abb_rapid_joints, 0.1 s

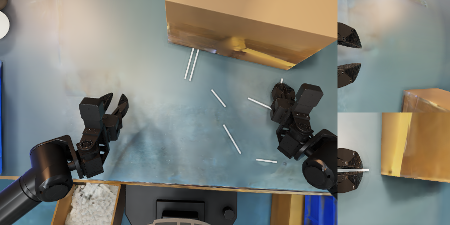R joints 0 -57 34 -112 -77 13 -48, 439 -327 11, 68 -15 -72, -21 -98 1, 4. L joints 5 58 -30 -133 77 27 55, 388 203 79, 69 -5 -72, -8 -100 0, 29. Camera 298 -3 871, 5 5 -100, 2 -100 -5
T_ROB_R: MoveAbsJ [0.3,-56.9,34.0,-112.2,-76.6,12.5,-48.1], vmax, fine, tool0;
T_ROB_R: g_MoveTo 4.0;
T_ROB_L: MoveAbsJ [4.7,57.7,-29.9,-133.1,76.8,27.0,55.5], vmax, fine, tool0;
T_ROB_L: g_MoveTo 29.0;

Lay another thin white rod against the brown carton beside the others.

T_ROB_R: MoveAbsJ [-1.5,-56.0,34.0,-115.3,-77.6,14.7,-52.1], vmax, fine, tool0;
T_ROB_R: g_MoveTo 0.0;
T_ROB_L: g_MoveTo 29.9;
